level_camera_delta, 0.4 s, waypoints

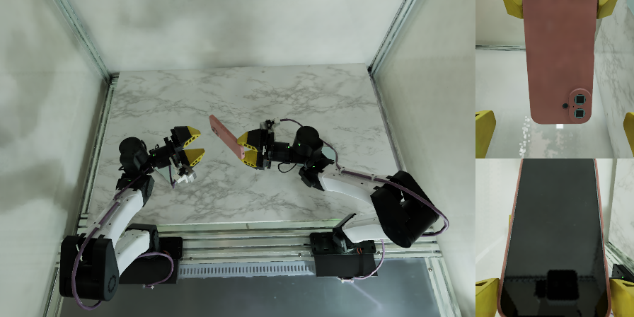R -5 730 405, -99 0 11, 0 100 -1, 75. L -128 730 426, 91 2 42, 0 100 -3, 92. Camera 985, -2 89 46, 100 2 0

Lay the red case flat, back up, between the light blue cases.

R500502501500500500489 L530495519502507496501
